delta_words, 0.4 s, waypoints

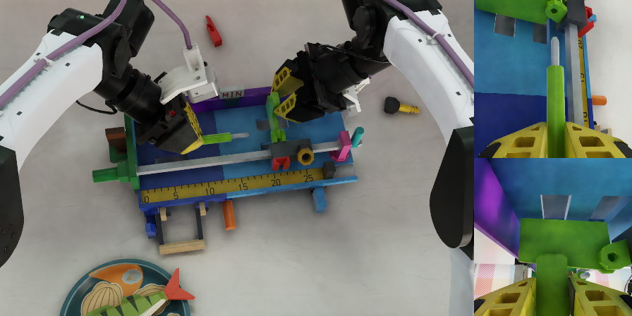R 93 753 426, -69 72 -9, 17 4 -98, 22. L -30 765 370, 69 69 -21, 14 -41 -90, 12. Camera 859, 4 91 41, 100 -4 0

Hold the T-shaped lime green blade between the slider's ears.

R right 0 tipaway 0 close 22 L right 12 down 5 near 2 tipaway 1 tipright 1 close 12
